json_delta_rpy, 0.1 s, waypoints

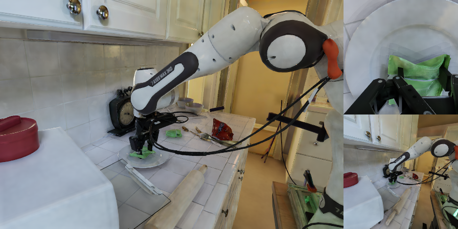R 662 -77 29, -1 -3 -100, 36 93 -3, 51. Camera 325 624 455, 30 -90 -31, -94 -33 6

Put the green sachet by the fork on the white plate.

{"arm": {"position": {"x": -3.4, "y": 2.4, "z": -2.8}, "rotation": {"roll": 1.4, "pitch": -0.1, "yaw": 0.0}, "grip": 0.40}}
